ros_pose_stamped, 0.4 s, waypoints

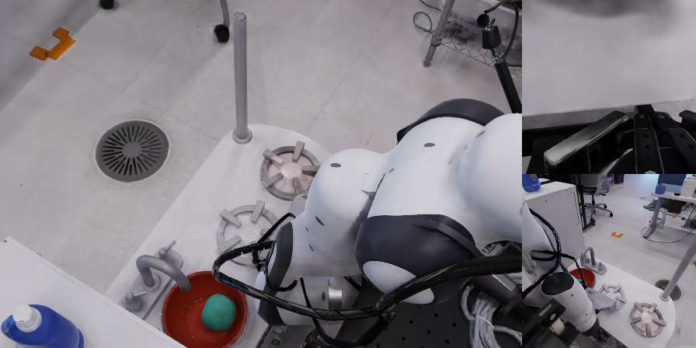R 447 -106 -46, 11 -21 -97, 5 -97 22, 0. Camera 296 347 1088, 28 -42 -86, -83 -56 0
pose: {position: {x: 0.4473, y: -0.1061, z: -0.0461}, orientation: {x: 0.992, y: 0.030, z: 0.050, w: 0.108}}
gripper: {position: 0.0000}

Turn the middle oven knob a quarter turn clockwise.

pose: {position: {x: 0.4484, y: -0.0972, z: -0.0331}, orientation: {x: 0.993, y: 0.032, z: 0.049, w: 0.106}}
